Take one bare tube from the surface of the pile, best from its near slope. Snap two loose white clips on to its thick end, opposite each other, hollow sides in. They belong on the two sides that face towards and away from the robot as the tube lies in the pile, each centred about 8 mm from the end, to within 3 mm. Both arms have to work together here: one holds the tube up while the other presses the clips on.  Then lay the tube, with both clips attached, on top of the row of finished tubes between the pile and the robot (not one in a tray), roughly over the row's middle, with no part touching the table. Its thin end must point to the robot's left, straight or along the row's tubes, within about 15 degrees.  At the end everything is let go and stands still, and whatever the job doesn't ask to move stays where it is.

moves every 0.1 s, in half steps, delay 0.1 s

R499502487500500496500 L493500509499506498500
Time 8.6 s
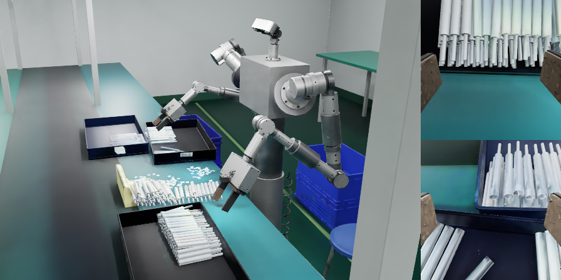C520 R430687788426563476469500595078e571663834 L510688576449583479464502593078e618679610

R498504486503502492500 L484498519499512496500
R496506458507504484500 L469500541496526489500
R493510434507504475500 L455502559495538483500
R488508412508504471500 L441498573494546481500
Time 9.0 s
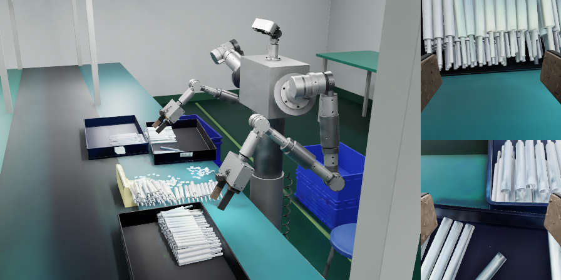C520 R431689783431570479469499595078e564670828 L507689580452586482474505596078e613680606

R487506398509504468500 L436498582494552479500
R489510399510506466500 L433500585493554477500
R487506393510506466500 L430498584492554480500
R487508393509504464500 L434500583492554480500
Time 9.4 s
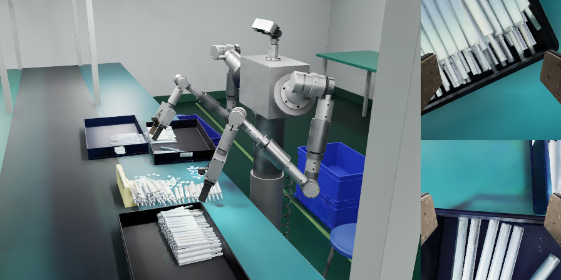C520 R429692759453587486472500596078e528683803 L494690599465594496517510598078e586680594

R490508394509504464500 L436498582493554477500
R490508396510504466500 L434498583493554477500
R487510393508504467500 L433496585493554477500
R491514398508506467500 L437498584494552479500
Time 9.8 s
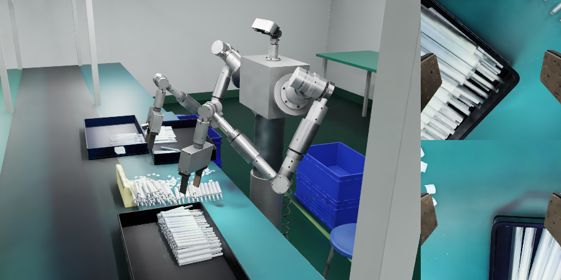C520 R427695736478597494475500597078e503678780 L481692617483599502557508582078e559675593

R493520403509504468500 L435498584494552481500
R492528415506504476500 L444508576493548483500
R494542431504506483500 L450512570494542490500
R497544449501506493500 L462518556498532494500
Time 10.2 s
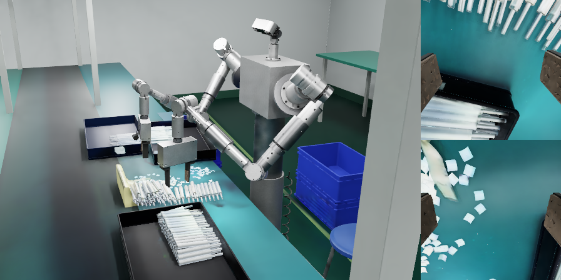C520 R425698717496600499477500597078e491668765 L470694632498600501582501558078e540667597

R498544464 L473522545499524498500
R500536478e495500504 L482514531498516501500
R500524489501504497500e492502507 L488508518498510501500
R497514499 L493502509
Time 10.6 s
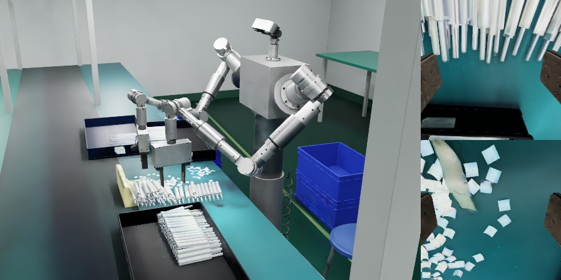C520 R426707708501600501480500598078e490666762 L464699642501600500592499540078e534663602

R500506504 L496498501
R500506506 L497496499
R500506504 L497496499
R500504504 L498496501
R500506504 L498496501
R500504504
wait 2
R500504500499504498500 L499502498
R500506500499506498500 L497506499
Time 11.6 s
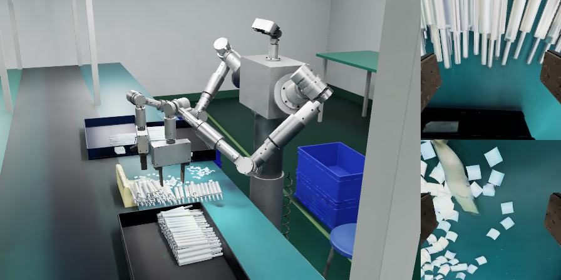C520 R425708707501600500481500598078e489665762 L464699643501600500592500539078e533663602

R497510503501512491480 L497514499500504500476
R497516503501520487480 L497520497500506500476
R495518504500526485475 L496526495500504500472
R495520504499528481480 L495528493500504500477
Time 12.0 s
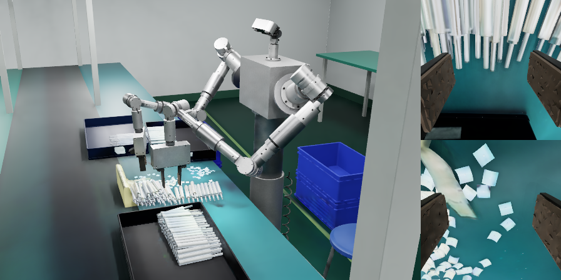C520 R425711709509600500494500600054e487664761 L463702643500600500593500536049e534663602

R495520504500524483477 L495528493500504500472
R495520504500522485481 L496528495500504500478
R496518501500516489493 L499526496500504500493
R496518501500510494500 L499522498
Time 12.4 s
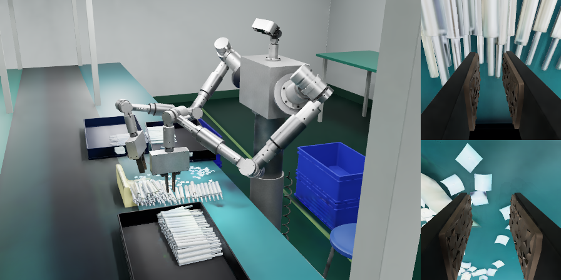C520 R424716710521598498512500599026e483661760 L462708642500600500594500533016e535664601

R498516501500504496500e489502511 L499518498
R500514500e492504512 L499516498
R499510503 L500510500
R501506502 L500506500
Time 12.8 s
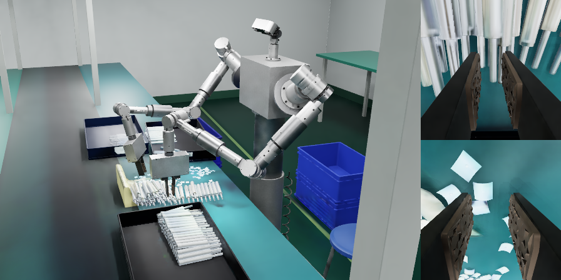C520 R424719709523597497514499599025e481661761 L462712641500600500595500533015e536665600

hold
hold
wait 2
R501508497 L500502500
R506516493 L502502499
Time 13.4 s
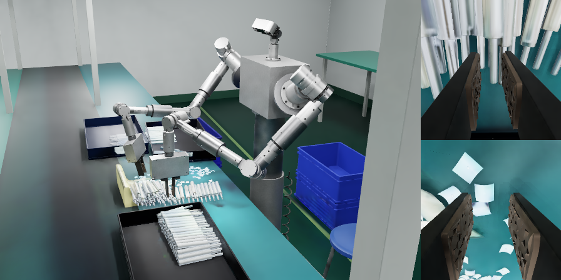C520 R423719709523597497514500599025e481661762 L462712641500600500595500533015e537665600

R503516497 L502504499
R497512503 L501506502
R499506513501500502500 L501506502
R503502518500500504500 L502506499
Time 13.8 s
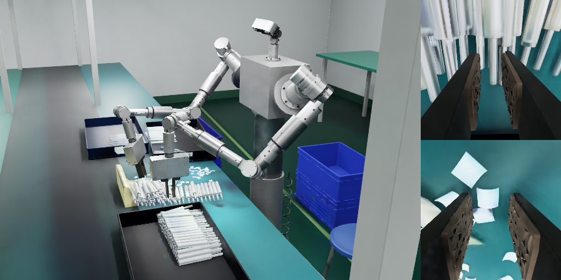C520 R424722709523597497515500599025e482661762 L462713641500600500594500533015e537665600

R502502525500500506500 L502508499
R500502528 L503508501
R500502526501500504500 L502506499
R499500524 L502506499
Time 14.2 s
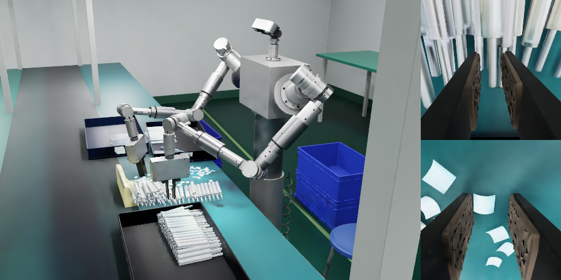C520 R423722713519598496515501599024e484664764 L462714641500600500594500533015e538666600

R493502509502516510500 L501506502
R486502493505532517500 L501506502
R490504491506534521500 L502506499
R495506493508532525500 L502504499
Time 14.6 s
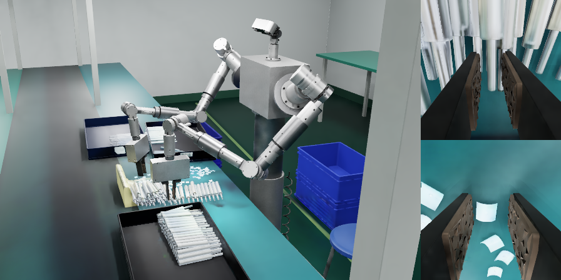C520 R422722715512599497527500596024e489667765 L462715641500600500594500533015e538666600

R500504496506516515495 L500502500500502500495
R504502499501502502495e498506512 L500502500500502500495
R500502500500500500494e490504513 L500500500500500500495
R498502501500500500494 L500500500500500500495
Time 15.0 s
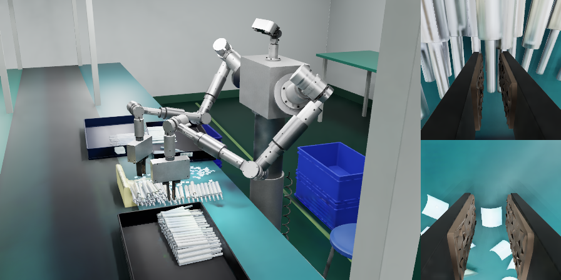C520 R421722715500600500540500592020e494669765 L462716641500600500595500532009e538666600

R500500500500500500494 L500500500500500500495
R507506501499502498494 L500500500500500500495
R503502501500502500495 L500500500500500500495
R502500499500500500495 L501500502500500500495
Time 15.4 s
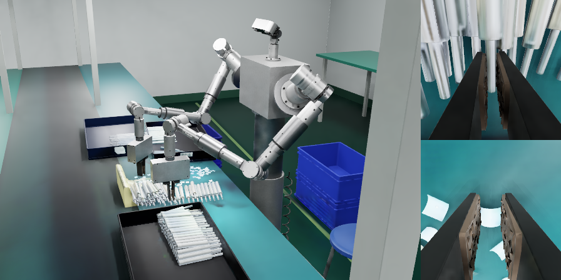C520 R421722715500600500539500592014e493669766 L462716641500600500595500532006e538666600

R500500500500500500495 L500500500500500500507
R502502499499500498495
R500500500499500498507
hold
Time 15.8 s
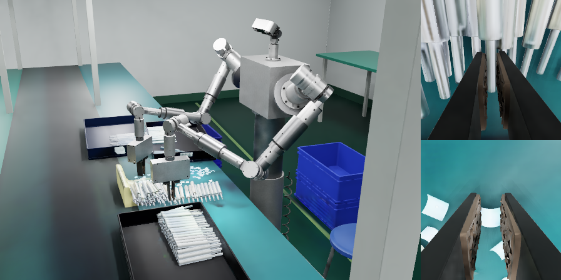C520 R421722715500600500540500592013e493669766 L462716641500600500595500532006e538666600

hold
hold
R500496500 L500496500
R500492500 L500490500
R501478497 L500478504505496496500
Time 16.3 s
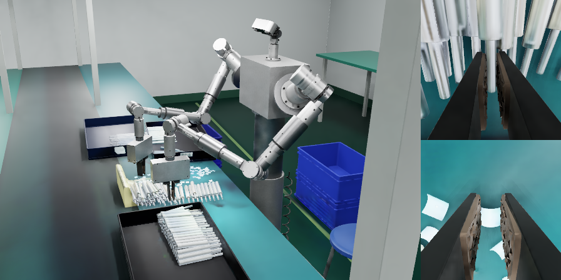C520 R421722715500600500540500592013e493669766 L462716641500600499595500532006e538666601

R502468495498500501500 L500468511508492493500
R508458482493496503500 L499466524517482484500
R511448470489494504500 L498468538527472476500
R516440455483492507500e504502500 L495470547537464470500
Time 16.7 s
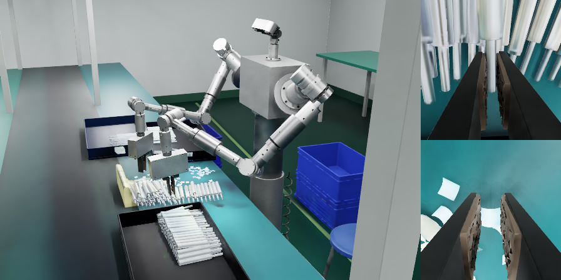C520 R423716713500600497539503592013e494669765 L463710645509599510590488541006e534664603

R521436444477490507500e507504501 L495474556543458463500
R523436443477488507500 L495474558543456461500
R523434439475488508500 L496474560543456461500
R525436438475490508500 L495474558545454462500
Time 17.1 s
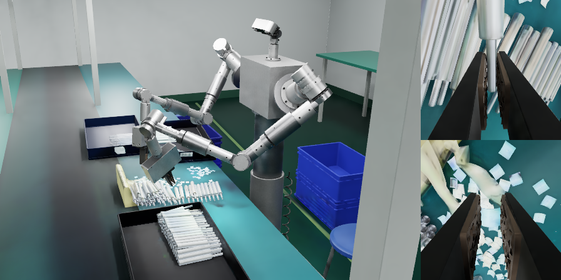C520 R427701700495598480530521593013e496669764 L462705656526585545565450557006e529662608

R525436438477490507500 L495476556543456463500
R521444446479490506500e493502505 L495474556542458464500
R516454455483490505500e487504512 L496476553540460465500
R508474471489494504500 L497480542532468472500
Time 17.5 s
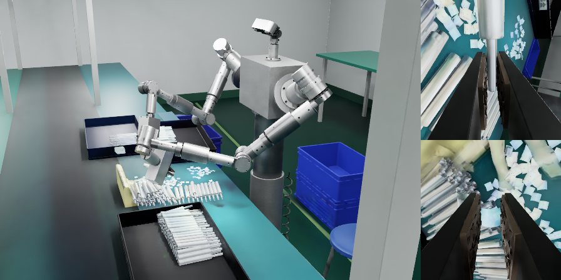C520 R432690688493593465522536591013e498669762 L461699668526562574532422554006e531664611

R501490480493498503500 L500482532522476480500
R498502490 L501484519513488488500
R496508495e481504516 L502488510505498496500
R497506497e478504520 L500492506
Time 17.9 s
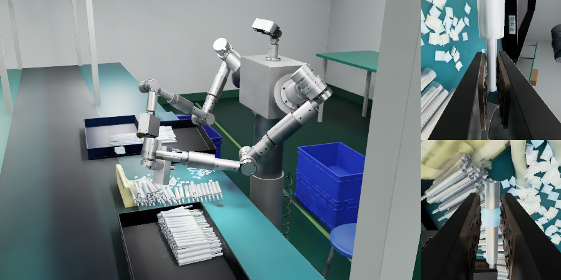C520 R433686683492591458519542589013e498669763 L461695675520543588509410542006e536668615

R496502501 L500494504
R498502501
hold
hold
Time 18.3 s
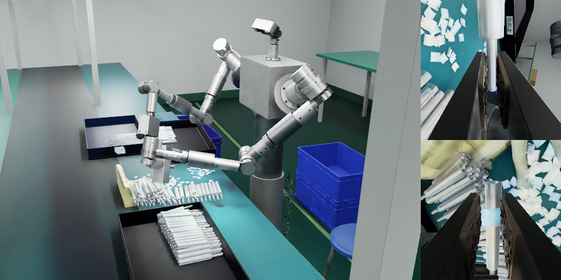C520 R432687683492591458519542589013e495670765 L461694676520542588509409542006e536668615

hold
R496502500
R494504500
R491508499
R486512497
R486514497e483500511
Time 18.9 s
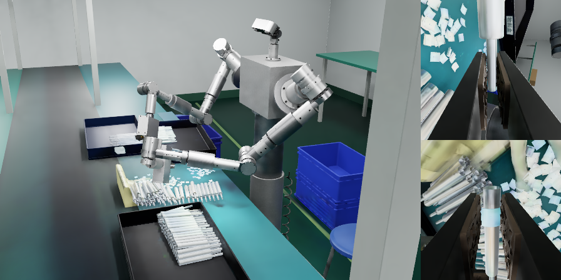C520 R431689683492591459519542589013e495670765 L461694676520542588509409542006e536668615

R490514496e484502513
R495516498
R499514496
R500512496
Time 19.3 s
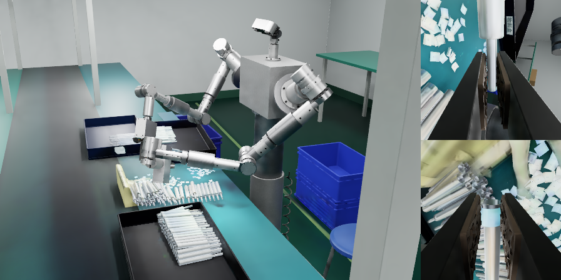C520 R429691682491591458519542589013e493670767 L461694676520543588508409542006e536668615

R500510496
R501508497
R501504497
hold
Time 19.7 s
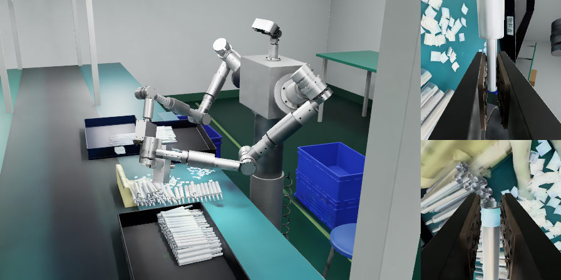C520 R429693682492591458519543588013e493670767 L461695676520543588507410542006e536668615

Re491500506
Re492500507
hold
hold
